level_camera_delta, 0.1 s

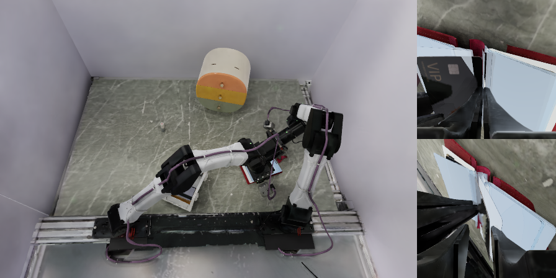R 289 901 453, -74 60 -31, 57 80 20, 24. L 256 915 404, 45 89 -4, -85 41 -33, 0. Camera 938, 4 86 51, 100 -4 0

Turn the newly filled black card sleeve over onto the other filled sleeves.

R497501504503501500501 L490467497500500500515
